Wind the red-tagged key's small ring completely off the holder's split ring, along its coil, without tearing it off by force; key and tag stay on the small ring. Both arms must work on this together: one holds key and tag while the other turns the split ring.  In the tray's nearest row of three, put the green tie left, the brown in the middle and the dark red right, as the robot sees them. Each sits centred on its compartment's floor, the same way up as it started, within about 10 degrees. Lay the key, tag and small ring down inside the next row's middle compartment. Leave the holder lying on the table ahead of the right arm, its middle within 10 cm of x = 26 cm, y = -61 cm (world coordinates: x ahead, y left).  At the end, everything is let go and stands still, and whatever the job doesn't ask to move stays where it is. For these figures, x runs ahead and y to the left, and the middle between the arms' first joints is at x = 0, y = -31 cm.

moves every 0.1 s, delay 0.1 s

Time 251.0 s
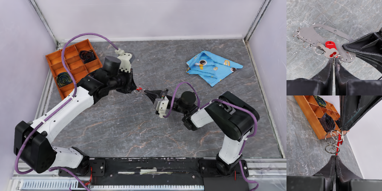C561 R493695369405492530526428564002 L483687372554564555583470453001

R503533497489501493499 L496470518514503492499
R503533498489501492499 L496471519515501495499
R503533498489501493499 L496471520515500495499
R503533498489501492499 L497471520515499495499
R503533498489501492499 L497471520515499495499
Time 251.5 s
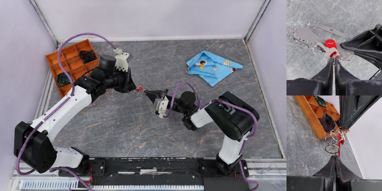C561 R493696369405492530526428564002 L483687371560562551579465450001

R503533498489501492499 L497471520516498496499
R503533498489501493499 L497471520515498496499
R503533498489501493499 L496471520515498496499
R503533498489501492499 L496471520515498496499
R503533498489501492499 L496471520515498496499
R503533498489501492499 L497471520515498496499
R503533498489501493499 L497471520515498496499
R503533498489501493499 L497470520512499499499
R503533498489501493499 L498470520508499503499
R503533498489501492499 L499468520504500506499
R504534498489501492499 L499469520502500508499
R503536497488501492499 L498471518502500510499
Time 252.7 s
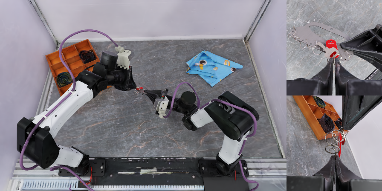C561 R493695369405491530527428564002 L483686372558568546580466450001

R503537497488501492499 L498471516502500510499
R503538497487501491499 L498472516501500511499
R503541496487501491499 L497474516501500511499
R503543496486500490499 L497475515500500511499
R503544496486500490499 L496475514500500511499
